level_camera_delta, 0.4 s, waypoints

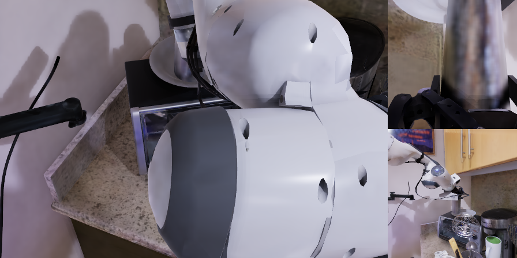R -2 508 834, -36 49 79, -91 -1 -40, 78. Camera 915, -1 71 70, 100 1 0

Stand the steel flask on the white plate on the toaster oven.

R507504549502508499460
